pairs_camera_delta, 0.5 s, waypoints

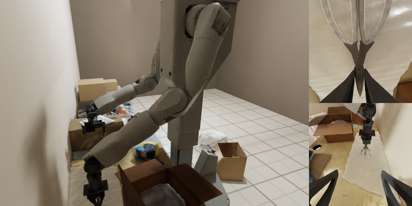R -343 191 1079, 35 65 -68, -93 13 -35, 87. L -254 454 841, 4 96 28, 95 -13 29, 19. Base. Camera 745, 0 -94 -34

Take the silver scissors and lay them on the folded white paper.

R: position x=+0 y=+1 z=+1 grip=+3 | L: position x=-27 y=-55 z=+29 rotation rx=+0.1 ry=-1.3 rz=+0.0 grip=-19 | base forward=+0 left=+0 turn_left=+0.0
